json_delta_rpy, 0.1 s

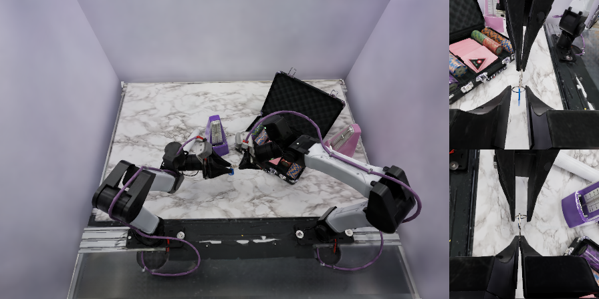R 207 -6 163, -2 84 -54, 100 2 0, 2. L 208 37 149, 1 -100 0, -99 -1 14, 19. Camera -171 60 941, 50 -1 -87, -2 -100 0

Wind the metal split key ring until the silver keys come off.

{"right": {"grip": 0.00}, "left": {"position": {"x": 0.5, "y": 0.0, "z": -0.5}, "rotation": {"roll": -0.1, "pitch": 5.5, "yaw": 0.0}, "grip": 0.09}}
